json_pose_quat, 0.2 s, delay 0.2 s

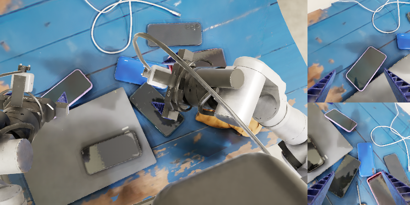R 350 -66 163, 44 45 -78, 80 -59 10, 103. L 450 224 132, 59 -30 -75, -49 -87 -3, 103. Camera 180 19 997, 15 -6 -99, -38 -93 0
{"right": {"position": [0.350, -0.066, 0.163], "rotation": [0.106, -0.835, -0.437, -0.317], "gripper": 0.103}, "left": {"position": [0.450, 0.224, 0.132], "rotation": [0.073, 0.904, -0.242, 0.343], "gripper": 0.103}}

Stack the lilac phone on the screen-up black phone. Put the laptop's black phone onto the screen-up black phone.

{"right": {"position": [0.325, -0.034, 0.148], "rotation": [0.112, -0.823, -0.470, -0.298]}, "left": {"position": [0.452, 0.224, 0.116], "rotation": [0.081, 0.901, -0.292, 0.311]}}
